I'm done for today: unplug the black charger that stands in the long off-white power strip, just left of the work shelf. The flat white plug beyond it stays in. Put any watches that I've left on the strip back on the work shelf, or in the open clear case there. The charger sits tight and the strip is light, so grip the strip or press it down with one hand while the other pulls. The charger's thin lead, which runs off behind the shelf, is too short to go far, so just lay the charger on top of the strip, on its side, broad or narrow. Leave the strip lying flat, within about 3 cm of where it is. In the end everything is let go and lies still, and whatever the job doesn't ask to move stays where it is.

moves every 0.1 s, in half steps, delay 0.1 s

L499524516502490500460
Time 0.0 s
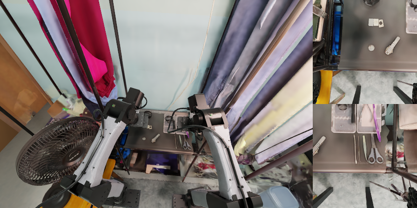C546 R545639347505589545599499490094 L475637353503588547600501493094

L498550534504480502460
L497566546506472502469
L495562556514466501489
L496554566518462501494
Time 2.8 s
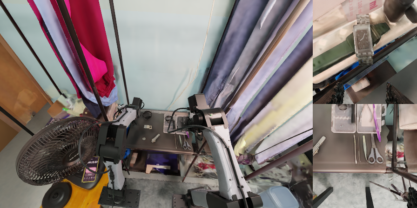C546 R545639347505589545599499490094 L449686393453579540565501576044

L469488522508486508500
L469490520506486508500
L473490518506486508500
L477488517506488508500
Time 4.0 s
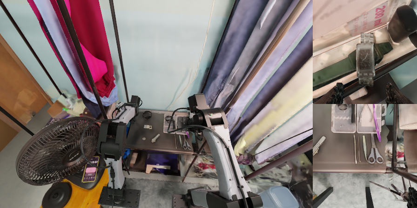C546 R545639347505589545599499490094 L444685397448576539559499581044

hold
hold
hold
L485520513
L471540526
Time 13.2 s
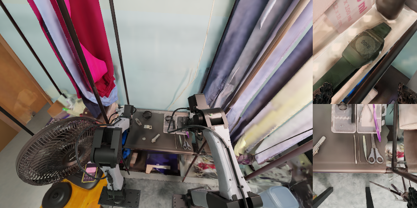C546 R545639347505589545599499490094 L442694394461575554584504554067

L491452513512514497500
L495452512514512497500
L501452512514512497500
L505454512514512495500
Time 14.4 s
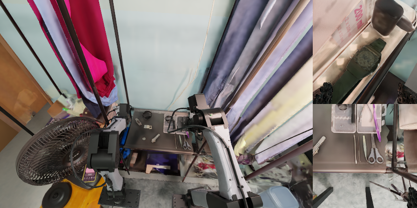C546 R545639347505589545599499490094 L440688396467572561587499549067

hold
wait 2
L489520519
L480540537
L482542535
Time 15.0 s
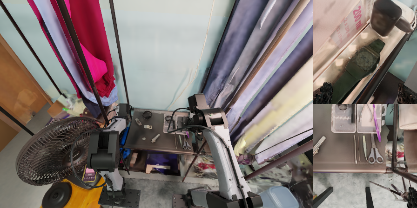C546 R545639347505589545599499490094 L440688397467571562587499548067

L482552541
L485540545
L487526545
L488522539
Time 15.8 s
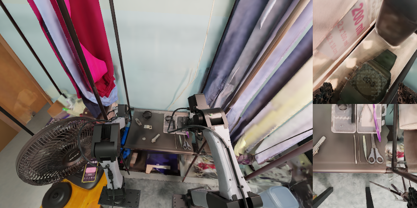C546 R545639347505589545599499490094 L436697403466572561587500549067

L497510516
L497510516
L497512514498498500496
L499510510
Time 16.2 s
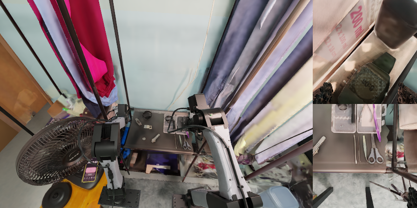C546 R545639347505589545599499490094 L435697404466571561587499549066

L500508504
L500504500
L502504500
L502504498
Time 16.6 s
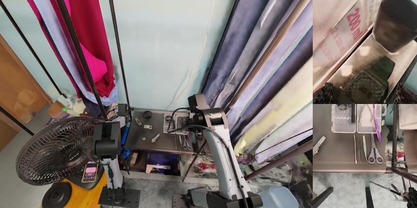C546 R545639347505589545599499490094 L435698405466572561587500549064

L502504498498500500460
L502504498498500500460
L502506496498500500460
L502506496498500500460
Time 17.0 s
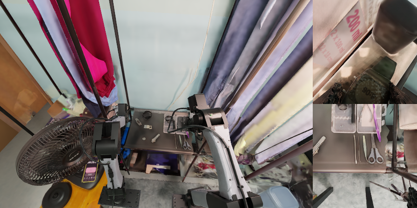C546 R545639347505589545599499490094 L435698406466571561587500549048

L500504496498500500460
L502492496
L502478496
L504466496
L504454494
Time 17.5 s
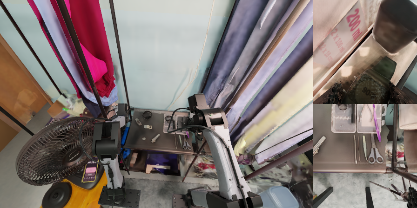C546 R545639347505589545599499490094 L435698405466572560587500549048

L502456496
L502460496
L502462496
L502460498506500500490
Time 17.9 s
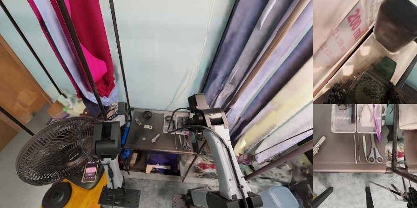C546 R545639347505589545599499490094 L435697405466574558587501549048

L502460500508500502490
L502460502508500502490
L502466504508500502490
L502482502
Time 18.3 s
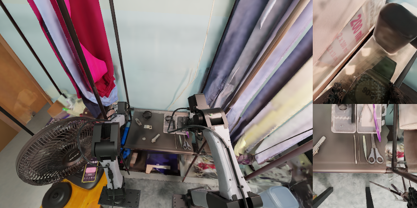C546 R545639347505589545599499490094 L435694405466573560587501549048

hold
L502504500
L502504500
L500504500
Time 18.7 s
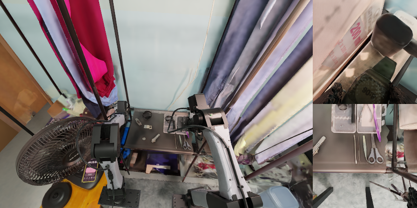C546 R545639347505589545599499490094 L436692405466572561587500549048

L498504498
L498504498
L498504498
L498504498
L498504498
L498504498
L498504498
L498504500
L500504500
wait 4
L525508485
L550512469
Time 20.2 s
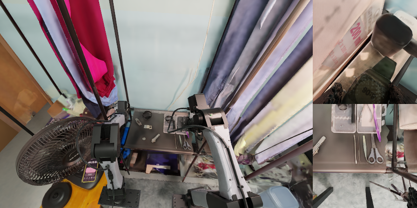C546 R545639347505589545599499490094 L436691405466572561587500549048

L568516456
L573512448
L567502448504494498490
L559498451506492498490
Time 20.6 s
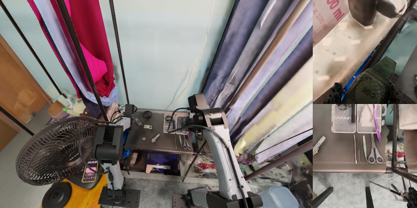C546 R545639347505589545599499490094 L448695399467573560589502546048

L557510449504492498490
L555522447502492498490
L547526449502492500490
L536542460502492500490
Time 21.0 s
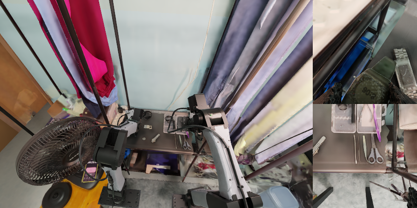C546 R545639347505589545599499490094 L460697393468573561589500546048

L524556469504492500490
L511548481506492500490
L503548490504494500490
L496550496502494500490
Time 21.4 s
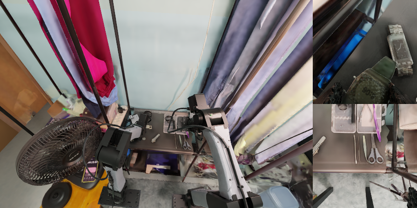C546 R545639347505589545599499490094 L465703388468572561588500547048

L494548496
L494546494
L494538492
L494532492
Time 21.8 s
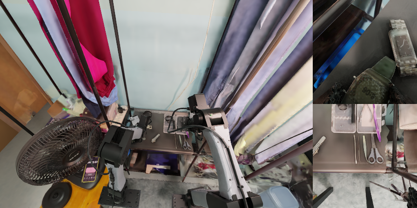C546 R545639347505589545599499490094 L465706389467572561588499548048

R477516513503500510482 L493528490
R453530527503500520482 L493528488
R434544538504500530491 L491528488
R422544545508500538500 L491528486496498502517
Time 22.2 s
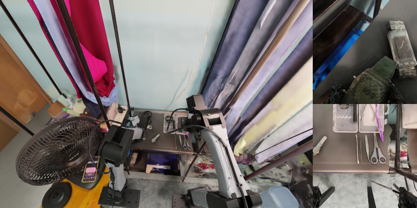C546 R542642348503590544599502490077 L466707389467571562587498549048

R417542551510502539500 L491528486496498502517
R413540555512502541500 L493524488496498502515
R411536557515502543500 L503496478
R411536557513502543500 L510468465
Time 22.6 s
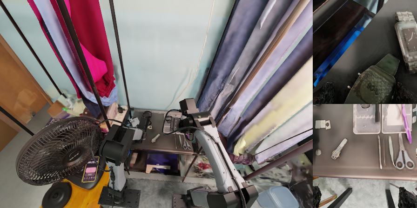C546 R532651353489588545598518490077 L465710388466572561587499549063

R411536559513502543500 L517448453
R409534559513502543500 L502426472500490500482
R409536559513502543500 L484416497500480500482
R407534557513500545500 L469416516498472502491
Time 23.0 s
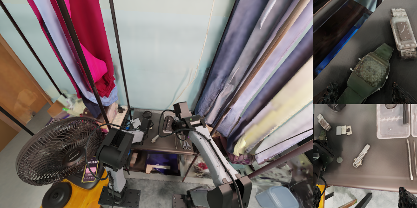C546 R521659360474584548593535489077 L467705384466571561586499550051

R407532559513500545500 L460416536500468502500
R407530557513500545500 L450424543498464504500
R407526557515500545500 L439440546494460504500
R430512544512500535500 L449472521488470505500
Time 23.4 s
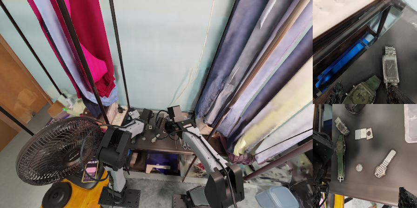C546 R509668366461577550586550489077 L464692393458569559578495562046

R430508544512500535500 L451480515486472505500
R425510546514500535500 L451478519486470505500
R415526547512498539500 L446466541490464505500
R432520536508498530500 L453472525492472504500
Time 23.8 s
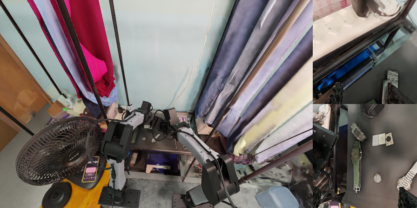C546 R500672372451569553578562490077 L459688400450569551568496573046

R434512538510498529500 L451478519490470505500
R426506542512498531500 L449484519488468505500
R414518545512498531500 L444480537490464505500
R434518532507496526500 L453486517490472505500
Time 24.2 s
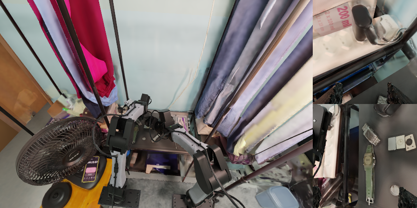C546 R491678377444562555570571491077 L454685409443569545557495582046

R434514532507498524500 L451488511488472505500
R428508536509498524500 L451486513486468505500
R414516541509498524500 L444484533488464505500
R432504536509498520500 L450492509486472505500
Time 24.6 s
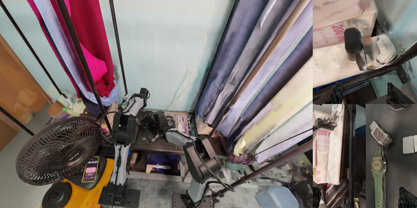C546 R483685381439558554564576491077 L450682419437568538545492589046

R430486544513500517500 L460502472480482507500
R427476554517500517500 L473502453478490507500
R411488559515500515500 L482494465484494505500
R434496542511500511500 L484492473488496505500
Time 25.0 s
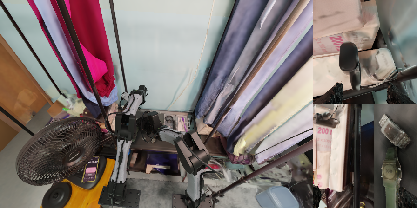C546 R472689386435554554560579492077 L445683421434568531537494593046

R438502542509504510500 L485492477488496505500
R435500548510504507500 L489492483490498503500
R423502555510504507500 L491494486492498502500
R438502540508504506500 L493502490494500502500
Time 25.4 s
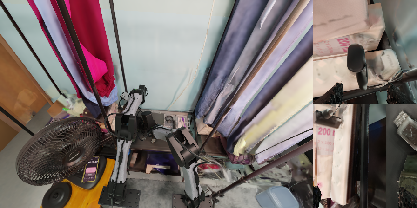C546 R463692391434553553558581493077 L445681419433568529536496593046

R450502533508504506500 L494508492
R458500534508506506500 L496508496
R458500536508504504500 L496508496
R460502530506504504500 L498508496
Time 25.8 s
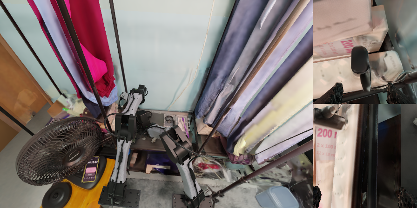C546 R455695394433551554558581494077 L444681419432568527536498593046

R465500524506504504500 L500506498
R471504520504504502500
R475506517 L502494506
R477506517 L502492506
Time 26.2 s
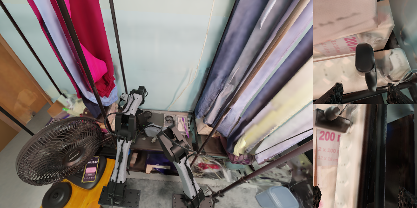C546 R451695397433550555557582495077 L444683417432569525535501594046

R477508515 L502492504
R477510515 L502492504
R483510511 L502492504
R488510507 L502492504
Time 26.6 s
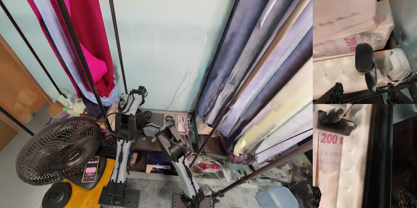C546 R448696399433549556557582496077 L444683417432569525535501594046

R492508506 L502492502
R492508506 L502492502
R492508506 L502492502
R492508506 L502492502
R494506504 L502494502
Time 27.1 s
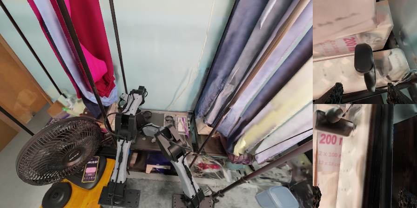C546 R448696399433549556557582495077 L444683418432568526536500593046

R496502502 L502494502
L500494502
L500494500
L500494502
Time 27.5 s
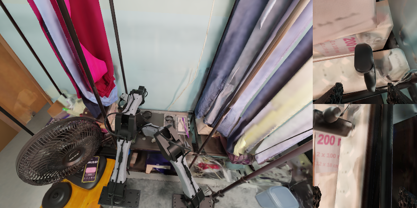C546 R447697400434549556557582495077 L444683418432568526536500593046

L500494502
L500494500
L502494500
L500494500
L500494500
L500494500
L500494500
L500494500
L500494500
L500494500
L500496500
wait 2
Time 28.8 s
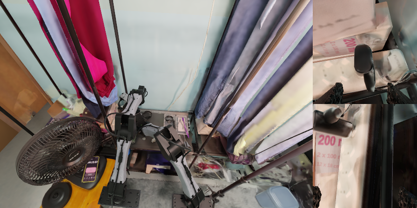C546 R447697400434549556557582495077 L444682418432568526536500593046

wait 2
R488520501 L480520507500496502500
R476538501 L461540514502492506500
R466544502 L447554519500492506500
R458536504 L441568517496492508500
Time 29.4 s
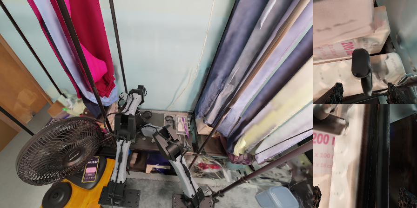C546 R445701400434551555558581494077 L442682419432567528534496594046

R462512508506502506500 L451572513492496506500
R473500510506502506500 L466576508488500505500
R488498509504502504500 L484574503486502505495
R497496510 L492568500486502505495
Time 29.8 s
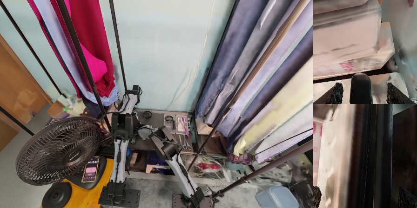C546 R440706399433551555557582494077 L434683421430566528532494595045

R498496508 L496562500488500503500
R500498506 L496560496486500503500
R500496506 L496560496486500503500
R500496506 L496560496486498503500
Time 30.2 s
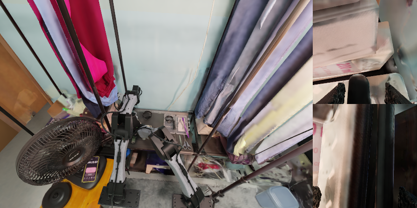C546 R439706400433550555557582494077 L434684422430565529533494594042

R500496506 L496558494486498503494
R500496506 L496548494488498503494
R500498504 L498522494
L496500496
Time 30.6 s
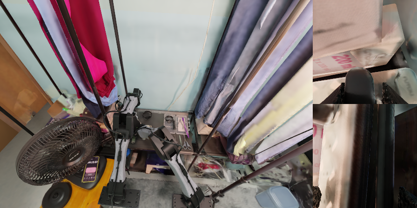C546 R439705400433550555557582494077 L434692422429566525533500595037

L498494496
L498494496
R500498500500500500460 L498496496
R500498500500500500460 L500496498
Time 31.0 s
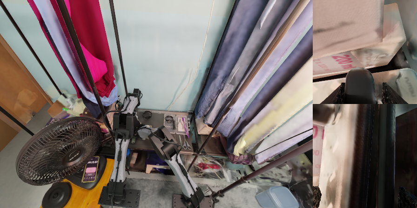C546 R439706400433550556557582494069 L434692422429566524532500595037

R498496500502500502460 L500496498
R498496500502500500460 L500494500
R498496500502500500460 L500496500
R498496500 L500494500502500498463
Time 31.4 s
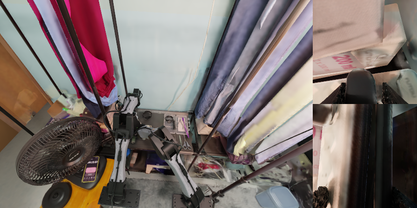C546 R440706400433550556556582494062 L434692422429566524532500595037

R498496500 L500496500502500498463
R498496500 L502496502502500498478
R498496500 L502496502502500498478
R498496500 L502496500502500498478
R498496500 L502484502
R498496500 L502474502
R498496500 L502462502
R498496500 L502450504
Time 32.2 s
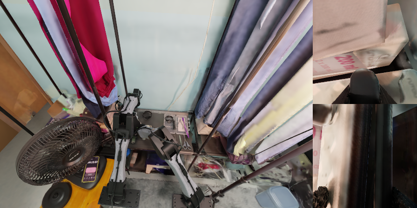C546 R440706400433550556556582494062 L433692421429566524532501595023

R498496500 L502452504
R498496500 L502444504
R498496500 L502436504506500504490
R498496500 L502430504506500504490
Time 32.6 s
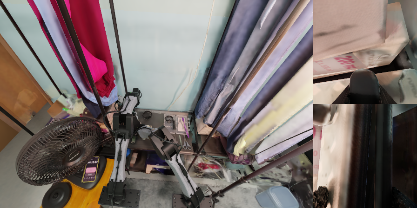C546 R440706400433550556556582494062 L433692421430568522532502595023

R498496500 L502430504508500506490
R498496500 L500424504508500506490
R498496500 L498418504510500507490
R498496500 L498412504511500509490
